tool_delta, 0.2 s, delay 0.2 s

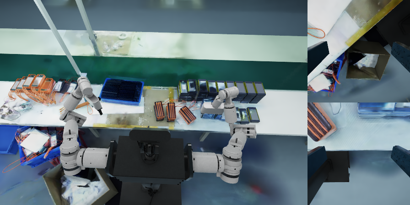R 424 1185 579, 0 100 2, 100 0 -5, 94. L -425 1114 603, 0 100 -8, 72 -5 -69, 94. Camera 1349, 0 86 51, 100 0 0

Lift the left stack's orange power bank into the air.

R523446521501504500500 L501500498
